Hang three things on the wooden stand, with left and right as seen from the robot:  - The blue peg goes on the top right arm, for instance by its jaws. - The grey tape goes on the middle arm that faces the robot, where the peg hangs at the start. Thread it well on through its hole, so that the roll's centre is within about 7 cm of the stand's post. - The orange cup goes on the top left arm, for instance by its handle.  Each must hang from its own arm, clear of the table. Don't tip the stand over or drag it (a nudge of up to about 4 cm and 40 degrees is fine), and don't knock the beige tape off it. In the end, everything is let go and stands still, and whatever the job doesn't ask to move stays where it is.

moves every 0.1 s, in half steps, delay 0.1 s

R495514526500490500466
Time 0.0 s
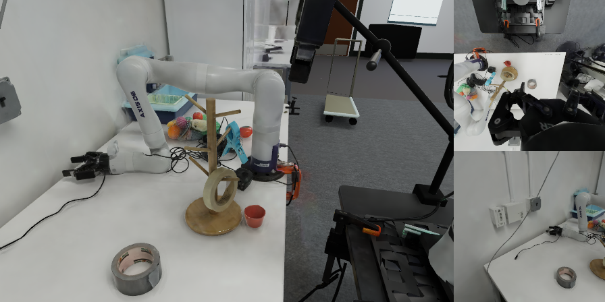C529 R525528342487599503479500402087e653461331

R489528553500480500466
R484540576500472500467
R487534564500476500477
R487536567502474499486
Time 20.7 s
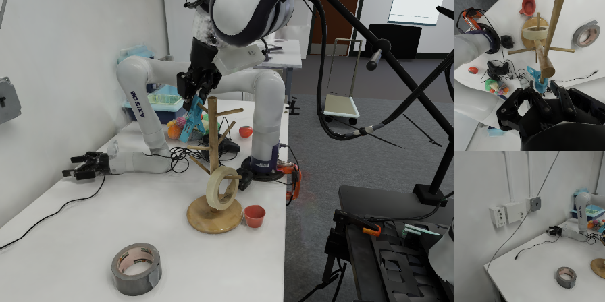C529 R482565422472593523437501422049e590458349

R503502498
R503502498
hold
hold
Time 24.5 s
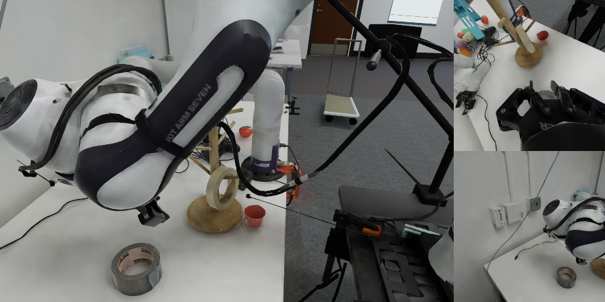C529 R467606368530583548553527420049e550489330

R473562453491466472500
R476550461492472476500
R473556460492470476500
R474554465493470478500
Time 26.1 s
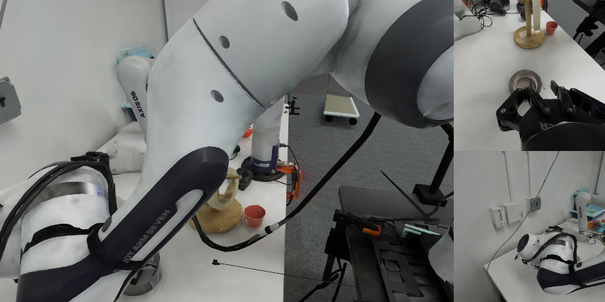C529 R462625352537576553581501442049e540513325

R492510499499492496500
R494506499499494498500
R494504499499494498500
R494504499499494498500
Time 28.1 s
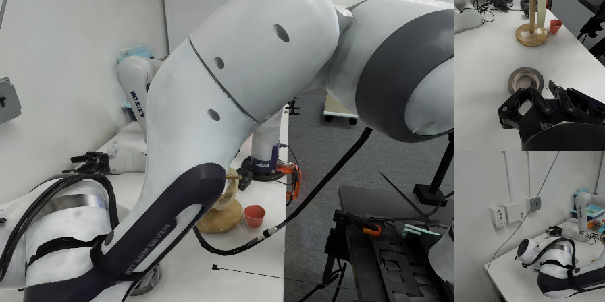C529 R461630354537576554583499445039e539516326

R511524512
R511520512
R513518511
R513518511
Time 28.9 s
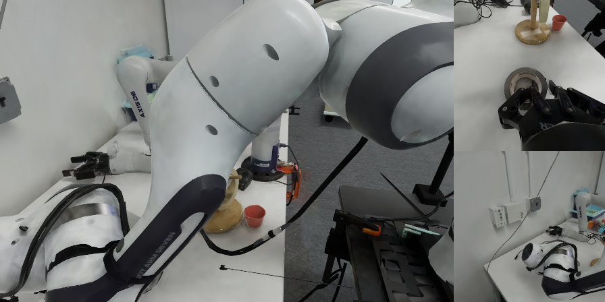C529 R463635357537576554583499445039e539518327

R508508504
R507504502
R507504502
R507502502
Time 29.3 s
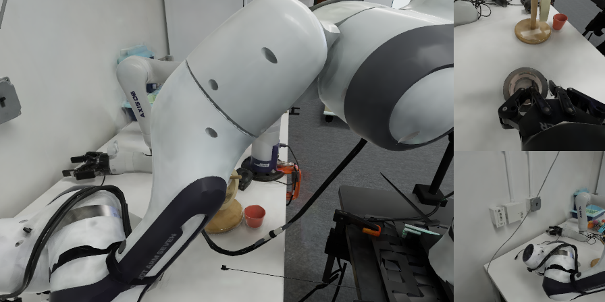C529 R463636357537576554584499445039e538519327

R507500502
R507498502
R504494502
R503492500
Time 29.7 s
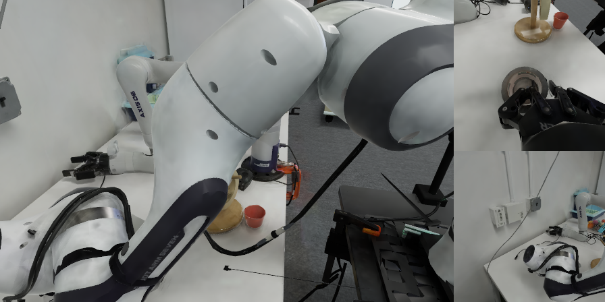C529 R464637357537576554584499445039e539519327

R503492500
R502492499
R502494499
hold
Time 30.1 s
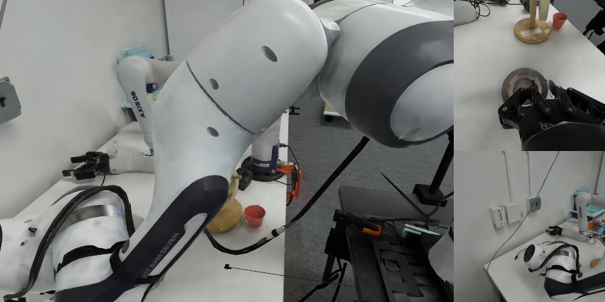C529 R464636357537576554583499444039e539518327

hold
hold
hold
hold
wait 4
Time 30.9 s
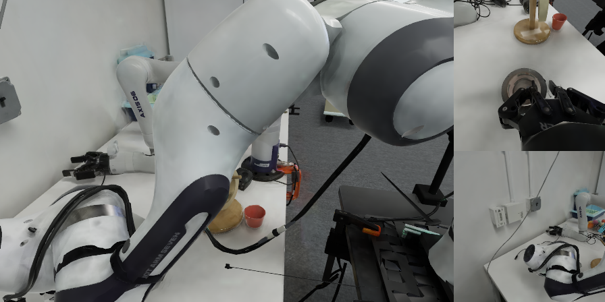C529 R464636357536576554583499445039e539517327

R498502501500500500461
R500502500500500500461
R500502500500500500463
R500502500500500500473
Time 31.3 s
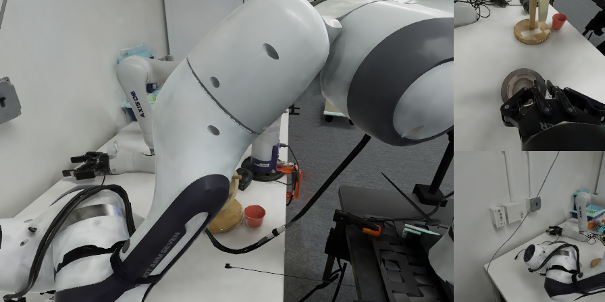C529 R464636357536576554583500445024e539517327

R500502500500500500477
R500502500500500500477
R500502500500500500477
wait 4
R502476486496502501490
R504448472493502500490
R543422461477506499490
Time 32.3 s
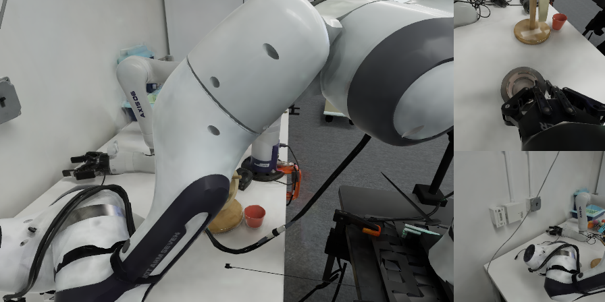C529 R464635357536576554583500445024e540514327

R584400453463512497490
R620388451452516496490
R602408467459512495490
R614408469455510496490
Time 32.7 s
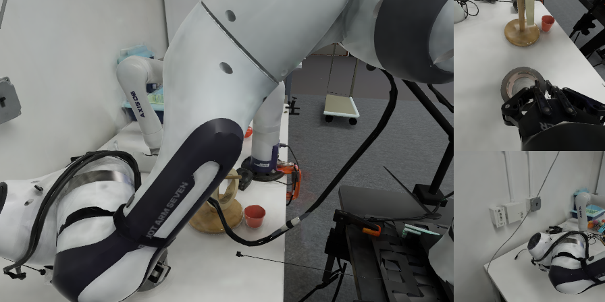C529 R473624351540583540579491440024e545500330

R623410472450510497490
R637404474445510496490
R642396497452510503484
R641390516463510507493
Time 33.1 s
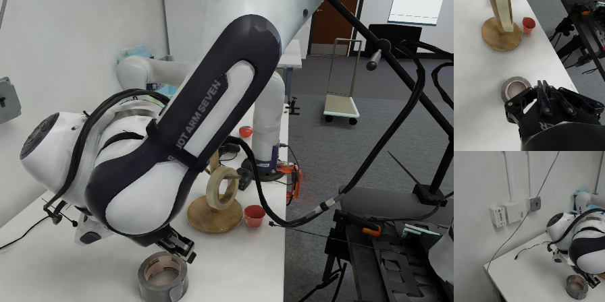C529 R489613349544588519574477437000e556481337

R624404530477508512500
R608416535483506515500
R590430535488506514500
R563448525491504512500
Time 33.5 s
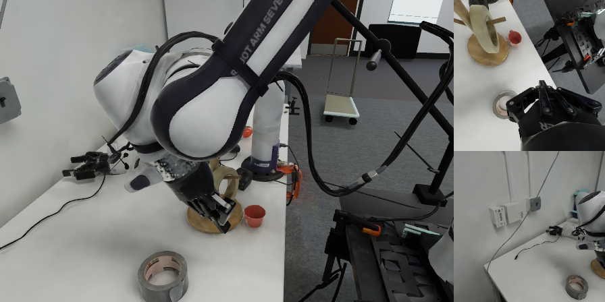C529 R506601356540591511571476434000e572467342

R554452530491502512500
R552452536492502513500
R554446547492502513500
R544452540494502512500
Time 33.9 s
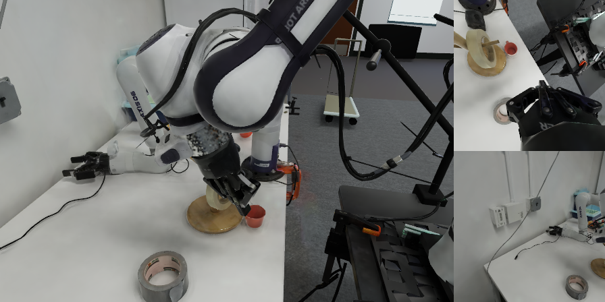C529 R514596362537592509570479431000e583460343

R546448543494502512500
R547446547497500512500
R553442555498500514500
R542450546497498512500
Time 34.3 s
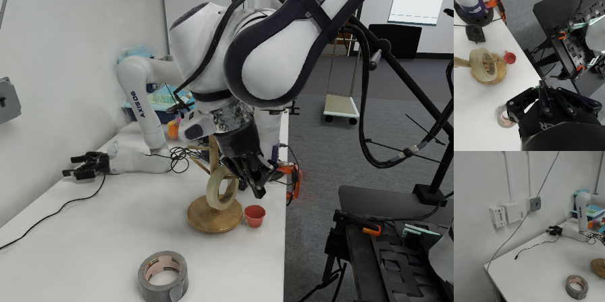C529 R522591369534594507567481429000e593456344

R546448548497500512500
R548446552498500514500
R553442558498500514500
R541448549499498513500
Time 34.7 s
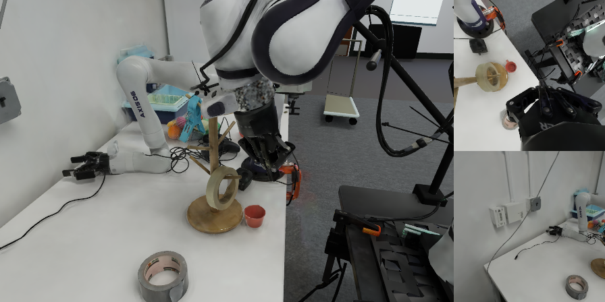C529 R530585376530595506565483426000e604454344

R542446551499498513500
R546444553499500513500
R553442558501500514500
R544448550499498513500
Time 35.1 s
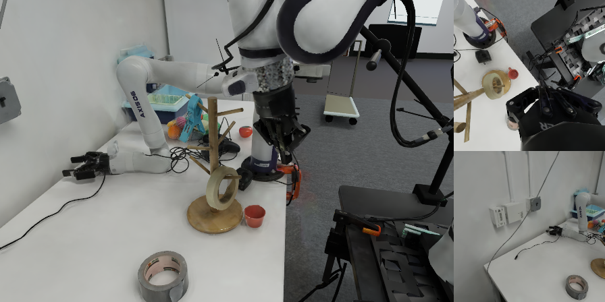C529 R537580384526596505564487424000e615453344

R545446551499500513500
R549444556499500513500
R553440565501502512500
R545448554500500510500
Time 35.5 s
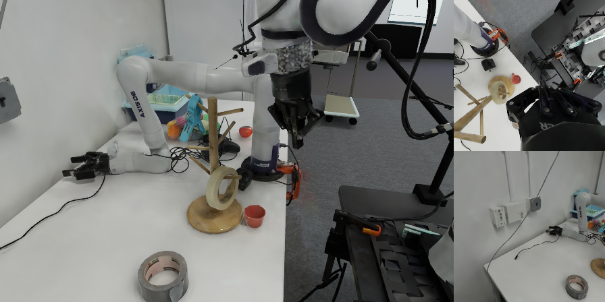C529 R543575391521598505562491422000e624453343

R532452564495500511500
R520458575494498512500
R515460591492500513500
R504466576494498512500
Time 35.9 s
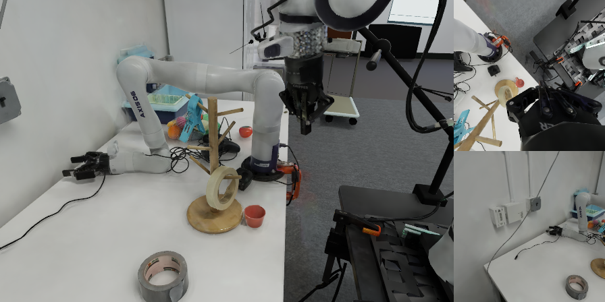C529 R549571400516599502560492420000e630453342

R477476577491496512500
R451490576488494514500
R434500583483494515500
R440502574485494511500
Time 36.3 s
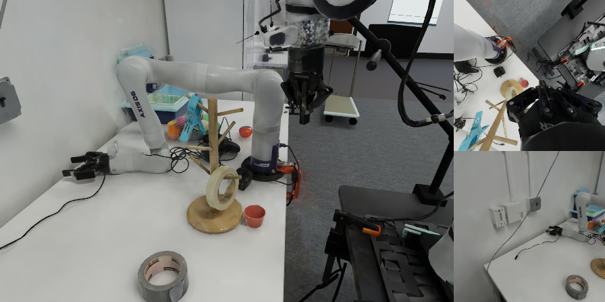C529 R547570409509600497560493420000e627453345

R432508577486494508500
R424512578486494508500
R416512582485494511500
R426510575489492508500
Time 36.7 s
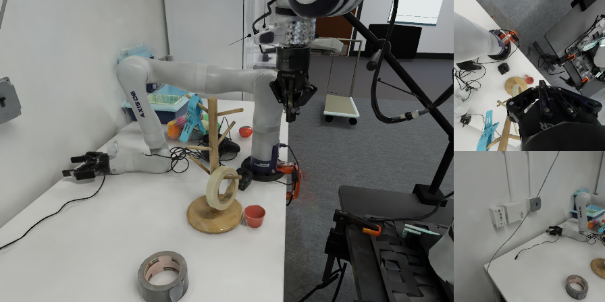C529 R540573417504599490560489420000e616453350

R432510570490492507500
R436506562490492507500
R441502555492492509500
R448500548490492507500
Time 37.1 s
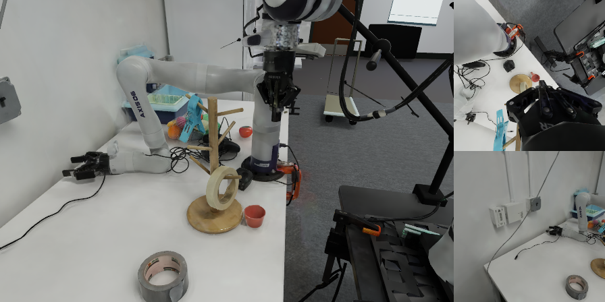C529 R532576425500599486560488421000e603455355

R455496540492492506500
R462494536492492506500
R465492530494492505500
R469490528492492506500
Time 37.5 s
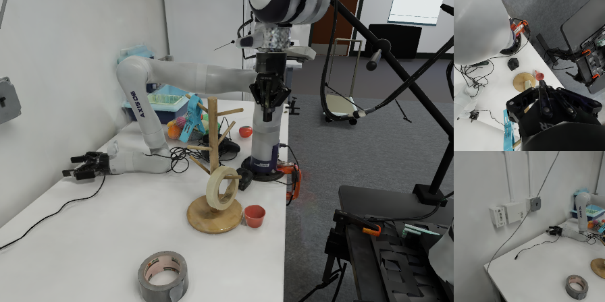C529 R529578428499599484561488421000e598456357

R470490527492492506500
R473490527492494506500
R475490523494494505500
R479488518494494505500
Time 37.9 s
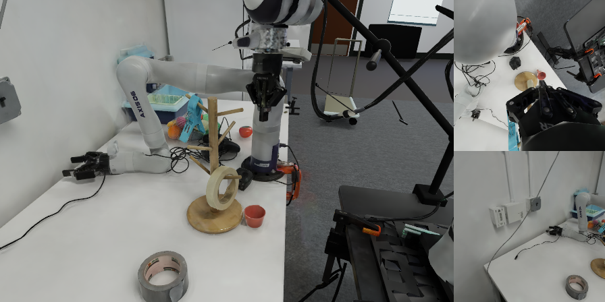C529 R527578430498598483561487421000e595458358

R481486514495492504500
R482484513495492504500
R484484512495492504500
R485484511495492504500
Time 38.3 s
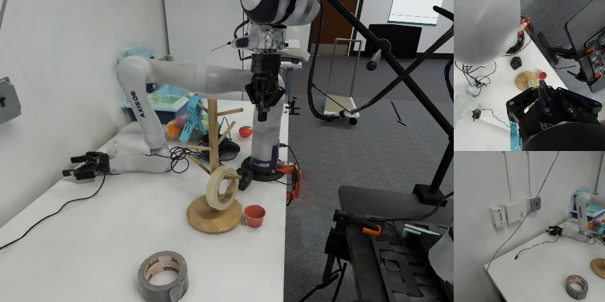C529 R526578431498598482561487422000e593458359

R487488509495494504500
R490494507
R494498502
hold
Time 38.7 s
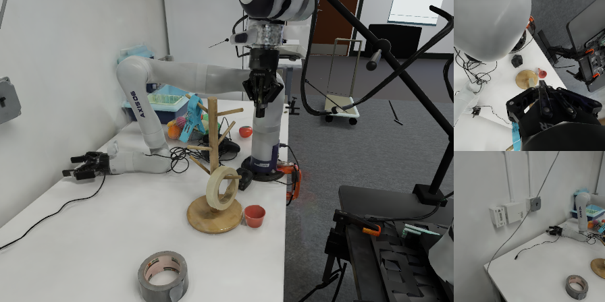C529 R525576432497598480563486424000e592459359

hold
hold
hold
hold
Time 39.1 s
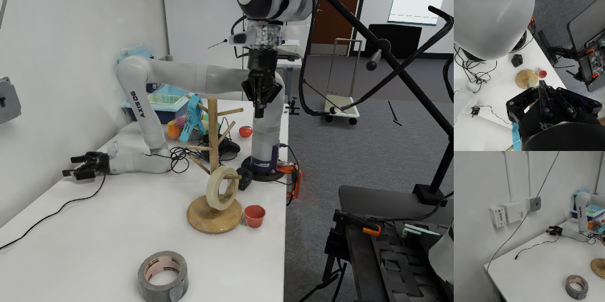C529 R525577432497598480564486424000e592459359

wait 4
R503490470502508499540
R505480442502518499540
R510470416503524498540
R513472423505520496537
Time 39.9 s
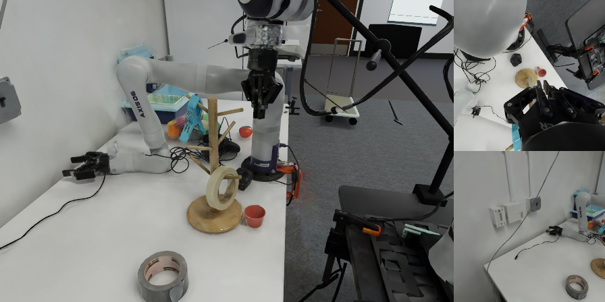C529 R524576428497598479559485421020e595458358

R517470418508522497528
R517470415508526497519
R517470408509528498511
R514476425509522498500
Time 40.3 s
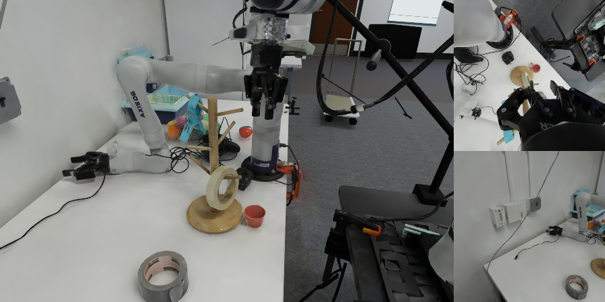C529 R525571416497598479550483415048e604455353

R516476424510524500500
R516476421509526498500
R516474411510528497500
R512480429510522500500
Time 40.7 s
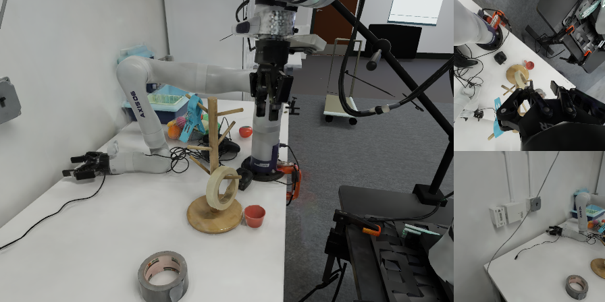C529 R526567404497598481540484410048e614453349

R506484424510524500500
R501490420510528500500
R496494411510532497500
R498498430509526498500
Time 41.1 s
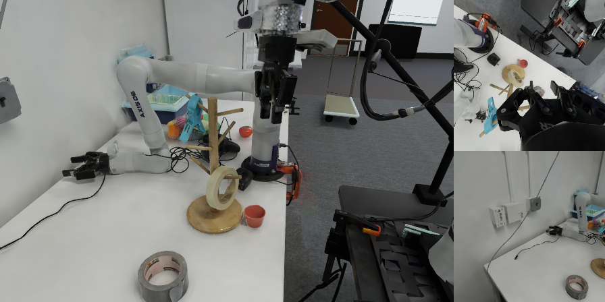C529 R526564390497598483527484405048e622453345

R486508433512526493500
R478520437515530489500
R470526435517530485500
R457538438517530485500
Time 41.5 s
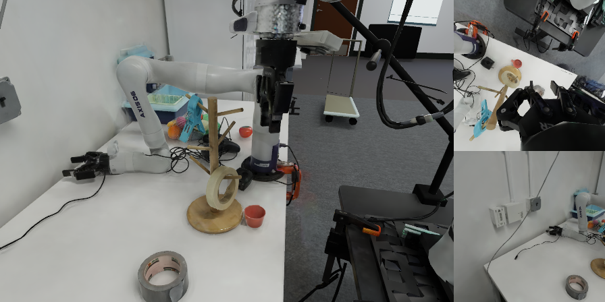C529 R523565379500599487514487402048e622452342

R447550445517530483500
R438558453516530481500
R447548472514522485500
R439548475514522485500
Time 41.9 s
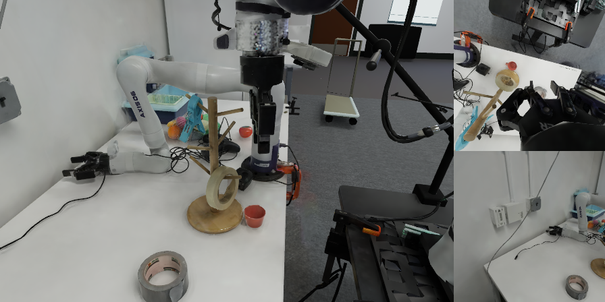C529 R518571371507599491502490400048e615453342

R435550473514524485500
R430554465515528484500
R440546472515522487500
R437548469514522485500
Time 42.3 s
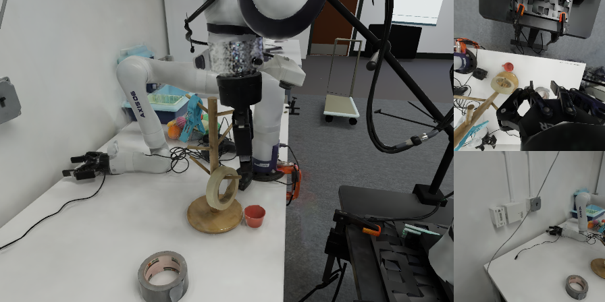C529 R510577365513599493490495401048e603454343

R435550469514524482500
R430554462516526481500
R443546470513520483500
R441550471514520482500
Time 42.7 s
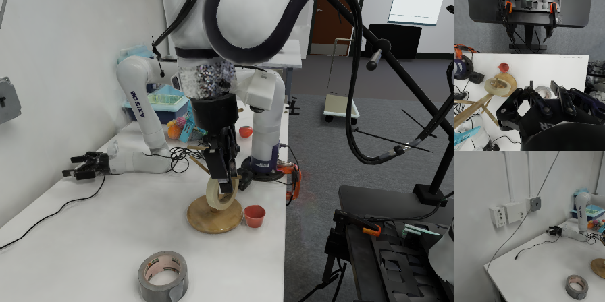C529 R502583359519598495479499402048e591457344

R440552472515524479500
R433558470516528478500
R443548477514522482500
R439556481510522483500
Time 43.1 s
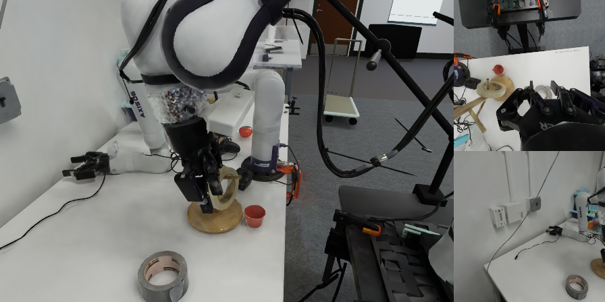C529 R495590353527596495468504405048e579463345

R437560485507524485500
R430566482504528485500
R441556484502524486500
R439562485498524487500
